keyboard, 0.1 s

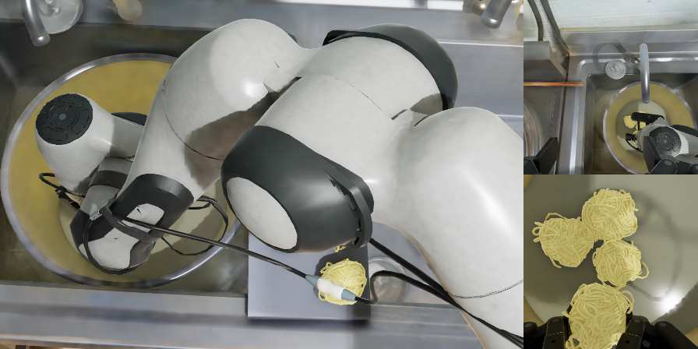R -232 1112 387, -1 100 1, 98 1 -19, 52. L -359 565 399, 1 89 46, 100 2 -6, 89. Camera 950, 0 92 38, 100 0 0

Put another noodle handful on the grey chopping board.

R> d10 r17 w3 q1 x39
